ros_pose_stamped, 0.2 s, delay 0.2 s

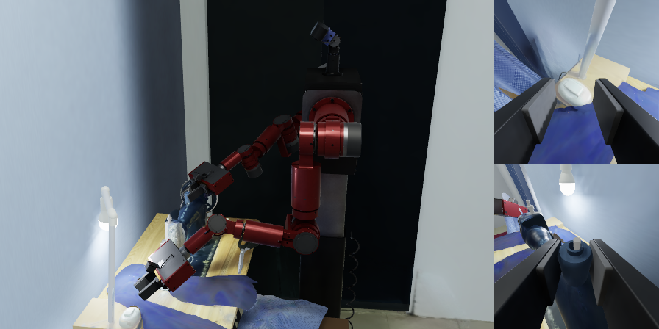R 472 220 214, 61 69 -39, 75 -67 0, 25. L 501 644 109, 69 47 -56, 56 -83 0, 37. Camera 42 1831 932, 13 -93 -34, -99 -14 0
right_pose: {position: {x: 0.4719, y: 0.2201, z: 0.2144}, orientation: {x: -0.762, y: -0.340, z: -0.503, w: 0.226}}
right_gripper: {position: 0.0246}
left_pose: {position: {x: 0.5014, y: 0.6442, z: 0.1092}, orientation: {x: -0.843, y: -0.260, z: -0.450, w: 0.139}}
left_gripper: {position: 0.0368}

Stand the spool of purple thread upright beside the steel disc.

right_pose: {position: {x: 0.4718, y: 0.2201, z: 0.2180}, orientation: {x: -0.762, y: -0.339, z: -0.503, w: 0.226}}
right_gripper: {position: 0.0213}
left_pose: {position: {x: 0.5014, y: 0.6442, z: 0.1093}, orientation: {x: -0.843, y: -0.260, z: -0.450, w: 0.139}}
left_gripper: {position: 0.0359}
